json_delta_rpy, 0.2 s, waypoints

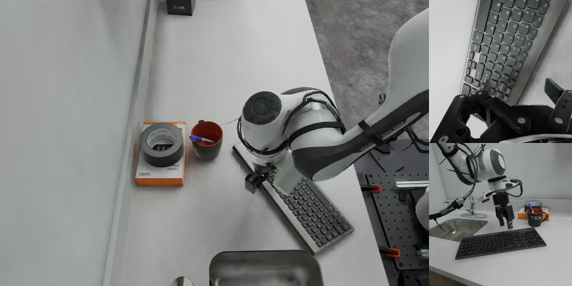R 501 -76 50, -17 -16 -97, 66 71 -24, 83. Camera 665 405 865, -3 -59 -81, -100 5 0

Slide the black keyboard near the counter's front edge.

{"arm": {"position": {"x": 14.1, "y": -13.9, "z": -0.1}, "rotation": {"roll": -0.9, "pitch": 1.0, "yaw": -9.2}}}
